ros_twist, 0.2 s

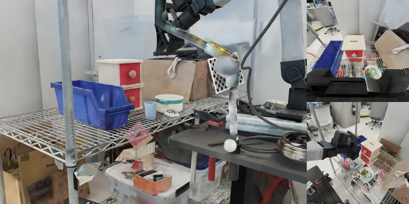R 489 40 252, 85 0 -53, -1 -100 -1, 55. Camera -223 885 283, 66 -73 -20, -74 -67 0

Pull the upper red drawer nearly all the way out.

twist: {linear: {x: 0.123, y: 0.036, z: -0.073}, angular: {x: -0.02, y: -0.09, z: -0.01}}
gripper: {position: 0.055}
